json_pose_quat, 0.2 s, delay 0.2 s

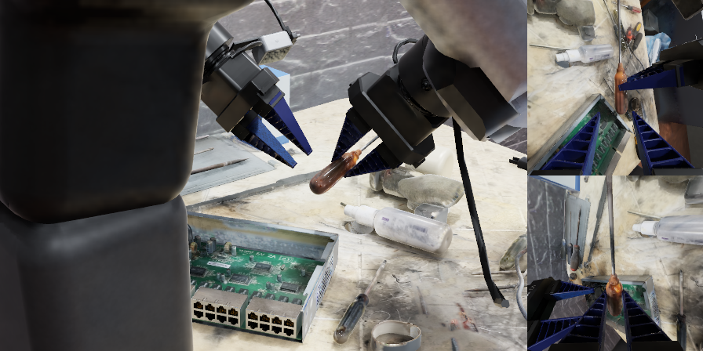R 353 78 132, -9 66 -75, 25 -71 -66, 23. L 309 117 145, 42 -64 -64, -14 -74 65, 47. Camera -301 -571 544, 57 70 -42, 78 -63 0
{"right": {"position": [0.353, 0.078, 0.132], "rotation": [0.354, -0.926, -0.133, -0.002], "gripper": 0.023}, "left": {"position": [0.309, 0.117, 0.145], "rotation": [0.358, 0.905, 0.012, 0.228], "gripper": 0.047}}

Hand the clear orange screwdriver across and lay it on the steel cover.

{"right": {"position": [0.354, 0.087, 0.132], "rotation": [0.367, -0.913, -0.180, -0.014], "gripper": 0.000}, "left": {"position": [0.327, 0.090, 0.120], "rotation": [0.364, 0.903, 0.014, 0.227], "gripper": 0.042}}
